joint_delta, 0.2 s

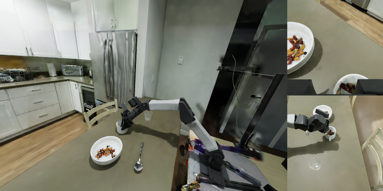R joints 2 138 123 -30 -34 -35, 599 94 62, 56 58 -59, 76 -65 8, 22. Camera 250 560 532, 38 -86 -34, -90 -43 8

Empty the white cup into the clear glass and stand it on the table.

R503500496503507504490
